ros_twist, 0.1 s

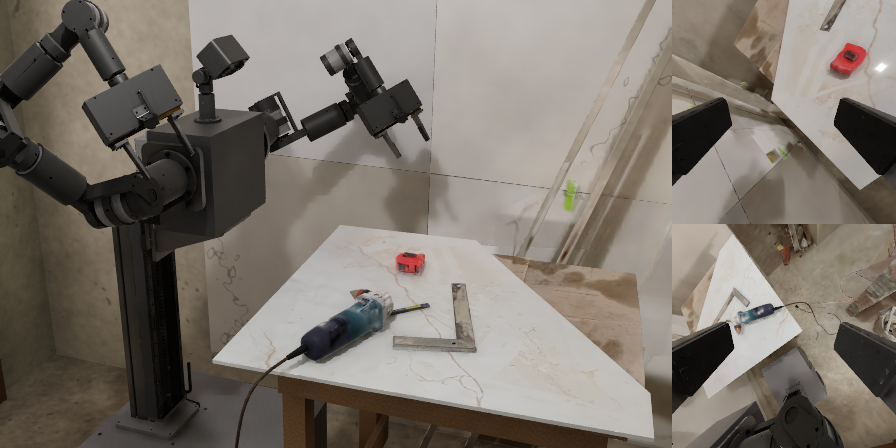R 178 -477 422, 53 0 -85, -52 -79 -33, 86. L 442 307 287, 58 -8 -81, -65 -65 -39, 86. Camera 946 -1679 806, -32 88 -34, 94 34 0

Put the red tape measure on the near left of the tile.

right_twist: {linear: {x: 0.000, y: 0.000, z: 0.000}, angular: {x: 0.00, y: 0.00, z: 0.00}}
right_gripper: {position: 0.086}
left_twist: {linear: {x: 0.042, y: -0.185, z: -0.188}, angular: {x: 0.16, y: 0.59, z: -0.67}}
left_gripper: {position: 0.086}
